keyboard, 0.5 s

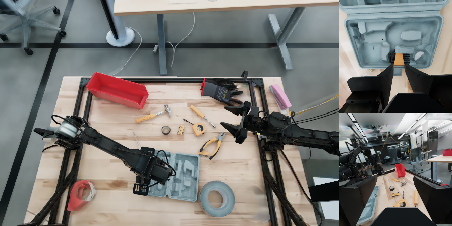R 214 805 371, -94 -5 33, 31 25 92, 80. L -119 960 172, -3 100 3, -13 3 -99, 27. Camera 1014, -1 90 43, 100 2 0

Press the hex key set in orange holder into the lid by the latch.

L> f16 x16
